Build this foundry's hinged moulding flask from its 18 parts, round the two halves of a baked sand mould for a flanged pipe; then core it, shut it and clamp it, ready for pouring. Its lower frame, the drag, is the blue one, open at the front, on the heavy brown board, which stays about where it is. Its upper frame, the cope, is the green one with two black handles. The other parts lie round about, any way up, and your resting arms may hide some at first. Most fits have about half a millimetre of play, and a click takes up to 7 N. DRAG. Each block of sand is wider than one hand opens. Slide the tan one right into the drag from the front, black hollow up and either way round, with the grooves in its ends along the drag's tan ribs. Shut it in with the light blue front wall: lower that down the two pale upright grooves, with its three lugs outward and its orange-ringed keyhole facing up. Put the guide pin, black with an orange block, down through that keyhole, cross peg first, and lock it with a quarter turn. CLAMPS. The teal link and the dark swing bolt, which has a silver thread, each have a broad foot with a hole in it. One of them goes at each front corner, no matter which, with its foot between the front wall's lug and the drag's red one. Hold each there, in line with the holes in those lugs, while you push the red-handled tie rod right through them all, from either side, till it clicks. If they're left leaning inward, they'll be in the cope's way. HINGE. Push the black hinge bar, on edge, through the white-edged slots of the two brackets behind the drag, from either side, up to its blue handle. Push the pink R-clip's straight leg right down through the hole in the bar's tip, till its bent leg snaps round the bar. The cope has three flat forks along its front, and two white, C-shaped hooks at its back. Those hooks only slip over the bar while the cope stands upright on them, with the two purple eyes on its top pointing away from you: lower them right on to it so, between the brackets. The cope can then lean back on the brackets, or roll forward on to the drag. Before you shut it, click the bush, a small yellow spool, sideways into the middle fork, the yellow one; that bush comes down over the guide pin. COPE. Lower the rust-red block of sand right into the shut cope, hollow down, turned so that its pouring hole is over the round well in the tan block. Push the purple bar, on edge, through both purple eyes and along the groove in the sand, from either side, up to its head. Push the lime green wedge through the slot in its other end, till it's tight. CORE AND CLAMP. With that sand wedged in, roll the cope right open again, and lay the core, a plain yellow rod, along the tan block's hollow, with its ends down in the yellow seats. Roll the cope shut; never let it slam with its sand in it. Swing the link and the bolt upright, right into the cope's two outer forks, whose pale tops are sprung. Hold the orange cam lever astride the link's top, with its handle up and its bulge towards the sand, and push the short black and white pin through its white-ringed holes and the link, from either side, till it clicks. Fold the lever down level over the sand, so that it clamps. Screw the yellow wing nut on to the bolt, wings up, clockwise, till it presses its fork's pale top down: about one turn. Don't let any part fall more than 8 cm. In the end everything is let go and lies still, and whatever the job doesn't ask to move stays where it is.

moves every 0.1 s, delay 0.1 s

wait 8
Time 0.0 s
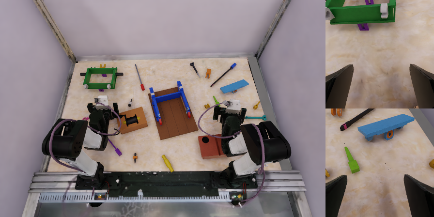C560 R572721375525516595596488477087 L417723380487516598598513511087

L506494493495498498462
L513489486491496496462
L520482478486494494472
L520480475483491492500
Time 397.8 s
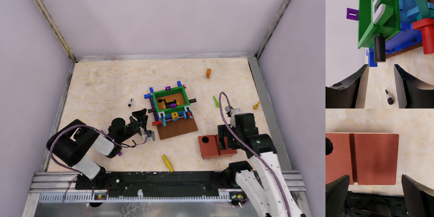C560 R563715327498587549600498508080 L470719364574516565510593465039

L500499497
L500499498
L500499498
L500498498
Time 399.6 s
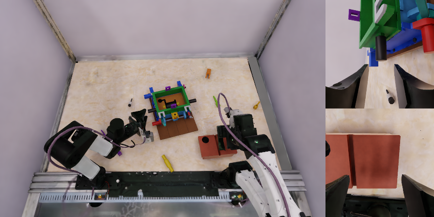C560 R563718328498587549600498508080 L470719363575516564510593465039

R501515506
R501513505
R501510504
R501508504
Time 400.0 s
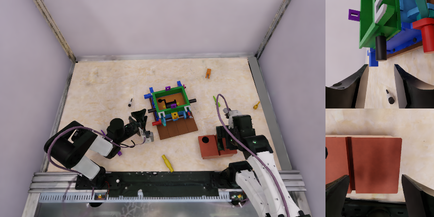C560 R563720329498587549600498509080 L470719363575516564510593465039

R501507503
R502507502
R502508501
R502507501
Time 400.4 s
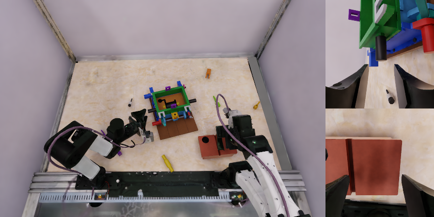C560 R563721329498587550600498509080 L470719363575516564510593465039

R501504501
hold
hold
hold
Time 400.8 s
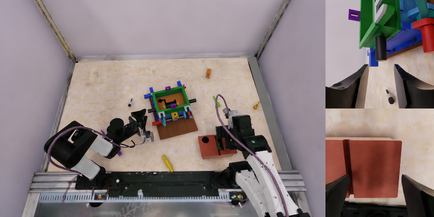C560 R563722330498587550600497509080 L470719363575516564510593465039

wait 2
R500501500
R499502500
R499503501
R499504501
R499504502
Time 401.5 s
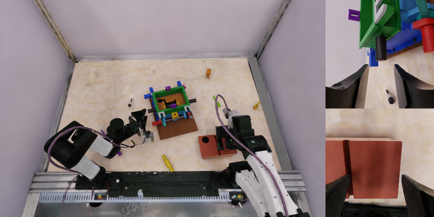C560 R563723330498587550600497509080 L470719363575516564510593465039

R499504502
R499504503
R499504503
R499505503
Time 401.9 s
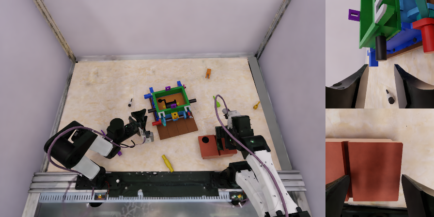C560 R563724330498587549600497509080 L470719363575516564510593465039

R499507503
R499505503
R499503503
R500500503
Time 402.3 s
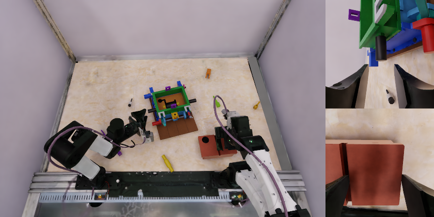C560 R563726330498587549600497509080 L470719363575516564510593465039

R500500501
R500500500
hold
hold
R500500500500500500460
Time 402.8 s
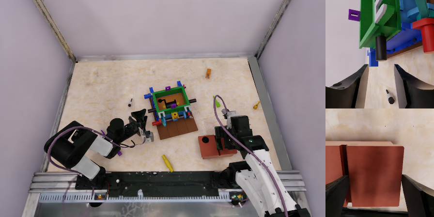C560 R563726331498587549600497509080 L470719363575516564510593465039

R499500500500500500460
R500500500500500500460
R500500500500500500460
R500500500500501500460
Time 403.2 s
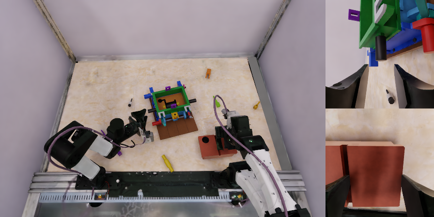C560 R563726331498587549600498509077 L470719363575516564510593465039

R500493500
R500487500
R500476500
R500465500
R499466502
R499474504
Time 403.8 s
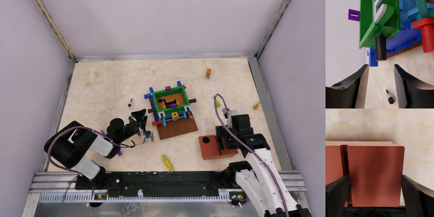C560 R563722330498588548600497509077 L470719363575516564510593465039

R499486501
R500490500
R499489502
R499489503
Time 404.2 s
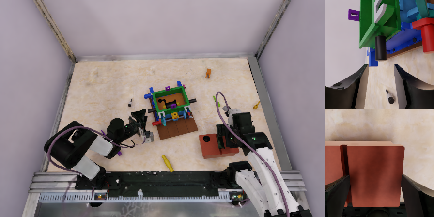C560 R563720330498588548600498509077 L470719363575516564510593465039

R499489504
R499491504
R500495502
hold
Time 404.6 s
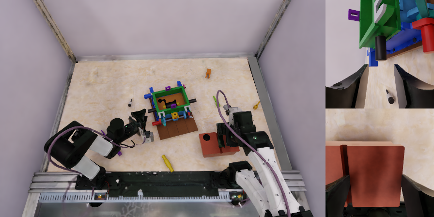C560 R563717331498587549600498509077 L470719363575516564510593465039

hold
hold
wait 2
R494479507
R487459514501499500490
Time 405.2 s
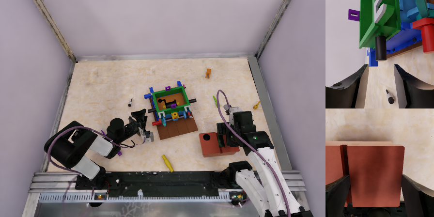C560 R563717331498587549600498508077 L470719363575516564510593465039

R479442524501498501490
R476440529
R473451530499500500490
R470460531497500499490
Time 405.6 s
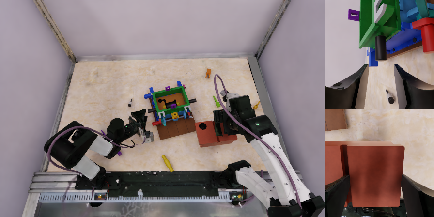C560 R555699339494585552599499512077 L470719363575516564510593465039

R471471530
R474478530498501499490
R477482527499501499490
R486488517
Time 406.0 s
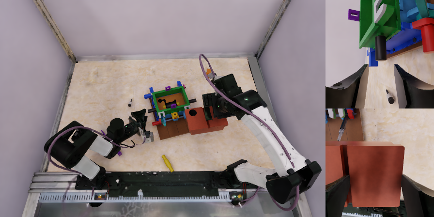C560 R544689350494587548599499515077 L470719363575516564510593465039

R484488519500500499490
R483488521500499499490
R477484527
R482489522
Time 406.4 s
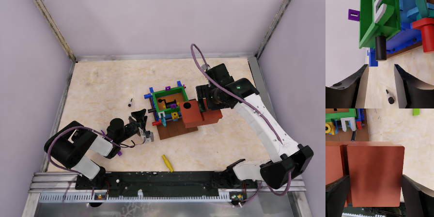C560 R537684358493587548599499516077 L470719363575516564510593465039

R482490521501499499490
R482489521
R476483528501498499490
R482488522
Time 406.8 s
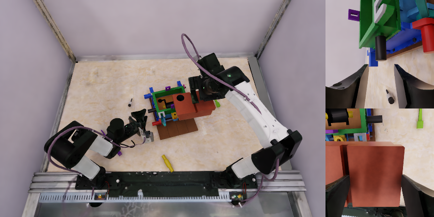C560 R531680365492587548598499518077 L470719363575516564510593465039

R483492520
R483493519499499498490
R476487527500498499490
R480492522
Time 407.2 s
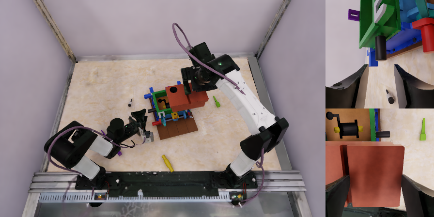C560 R524676373491587549598499520077 L470719363575516564510593465039

R482503520
R483510518498498498490
R477511524499498498490
R481509520
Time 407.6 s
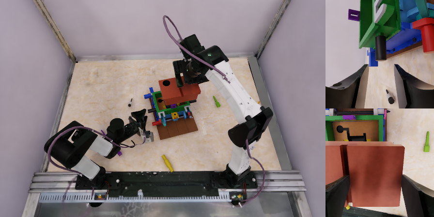C560 R517676381490587549598499521077 L470719363575516564510593465039

R486515514
R492517508500498499490
R493516509
R492519512
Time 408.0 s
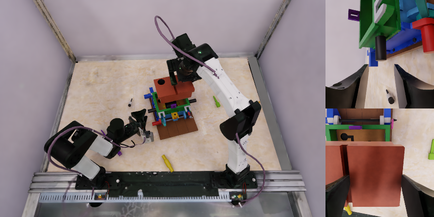C560 R512681385490588547597498523077 L470719363575516564510593465039

R491518512
R491516512
R492513509
R494513507
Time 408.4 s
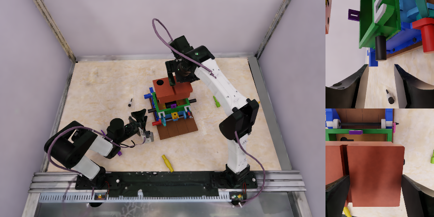C560 R510684387490587547597499523077 L470719363575516564510593465039

R496513505
R497515504
R497515503
R497511503
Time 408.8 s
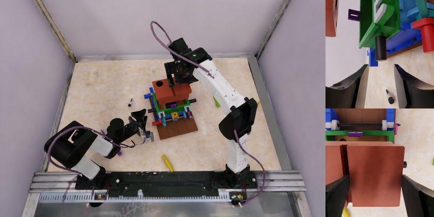C560 R510688388491588547597498523077 L470719363575516564510593465039

R497505504503499501490
R498500503503499501490
R498497502504498501490
R499497502503499501490
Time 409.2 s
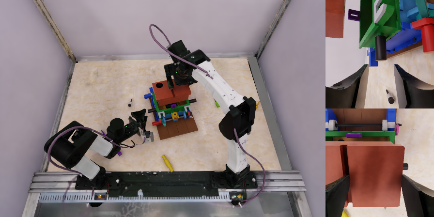C560 R509691388491588546597498523077 L470719363575516564510593465039

R499498501503499501490
R499497501503499501490
R500497500
R500493500503499501490
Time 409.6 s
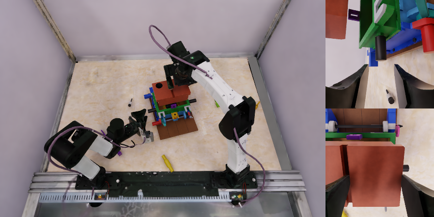C560 R509693389491588546597498523077 L470719363575516564510593465039

R500490500503499501490
R501489500503499501490
R501492500
R501496500
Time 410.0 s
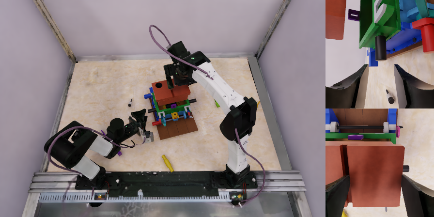C560 R509691389490587548597499523077 L470719363575516564510593465039

hold
R500503501
R500503501
R500505501
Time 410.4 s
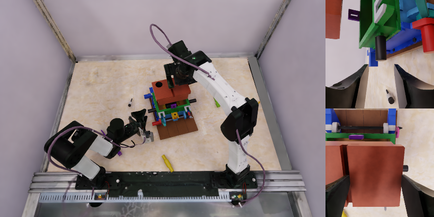C560 R509690389489587549597499524077 L470719363575516564510593465039

R501507501
R501509501
R501512501
R501511500
R501508501
R501504501
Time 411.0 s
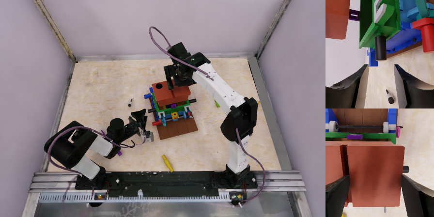C560 R509693389490587548597498524077 L470719363575516564510593465039

R501503501
R501503501
R502503500
R502503500
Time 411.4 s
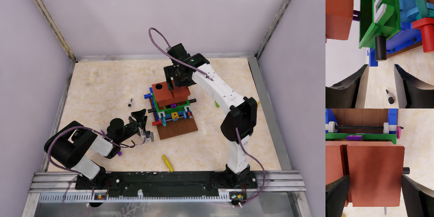C560 R509694389490587548597498524077 L470719363575516564510593465039

R502503500
R502503500
R502503500
R502505500
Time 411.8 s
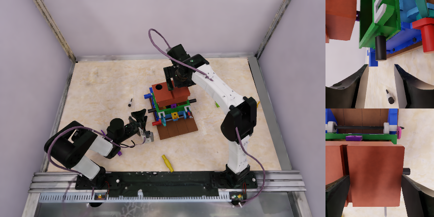C560 R508695389490587548597498524077 L470719363575516564510593465039

R502506500
R502504500
R502501500
R502499500
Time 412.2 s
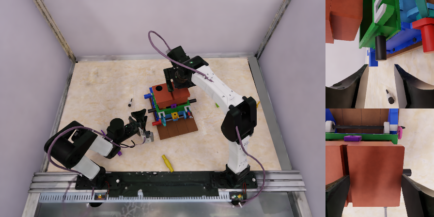C560 R508697389490587548597498524077 L470719363575516564510593465039

R502498500
R502498500
R502498500
R502498500
R502499500
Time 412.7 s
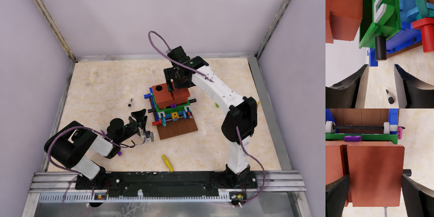C560 R509697389490587548597498524077 L470719363575516564510593465039

hold
hold
hold
hold
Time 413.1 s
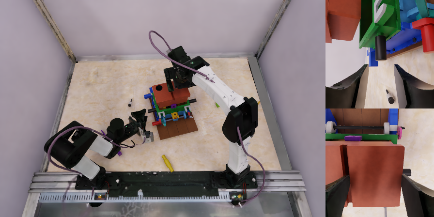C560 R509696389490587549597498524077 L470719363575516564510593465039

R500507499
R500513499
R500518500
R500519500
R500518500
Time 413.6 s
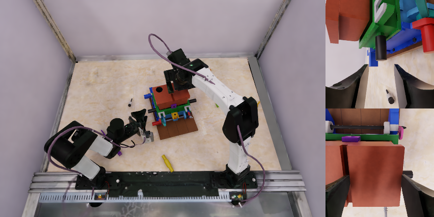C560 R509701389490587548597498524077 L470719363575516564510593465039

R500517500
R500516500
R500515500
R500511500
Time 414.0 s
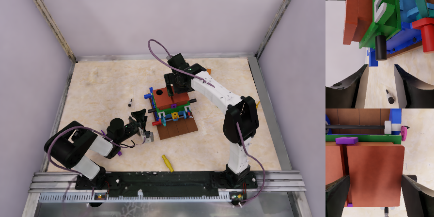C560 R509706389490587549597498524077 L470719363575516564510593465039

R500509500
R500508500
R500508500
R500509500
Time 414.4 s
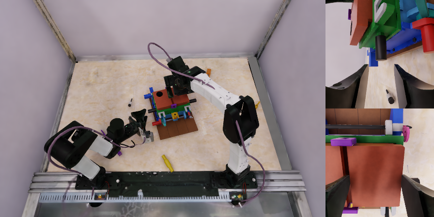C560 R509710389490587549597498524077 L470719363575516564510593465039

R500509500
R500507500
R501506500
R501506500
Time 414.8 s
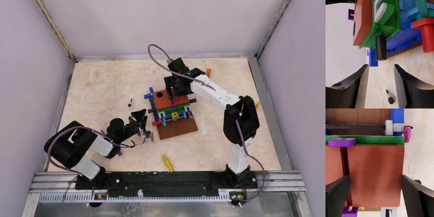C560 R509711389490586549597498524077 L470719363575516564510593465039

R501506499
R500506499
R500506500
R501506499
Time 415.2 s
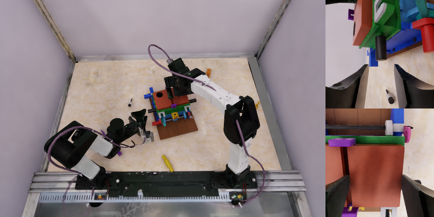C560 R509711389489586550597498524077 L470719363575516564510593465039

R500506499
R500506499
R500505499
R500505499
R501505500
R501505500
R501505500
R501504500
R501502500500500500490
R500502500500500500514
R501502500
R501502500
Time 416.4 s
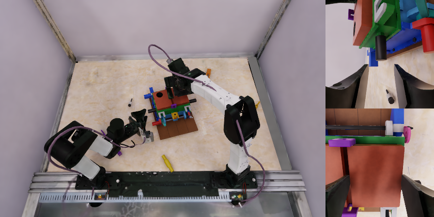C560 R509711389489586550597499524084 L470719363575516564510593465039

R500502498499500500496
R499502496499500499494
R500501496499500499495
R501501496
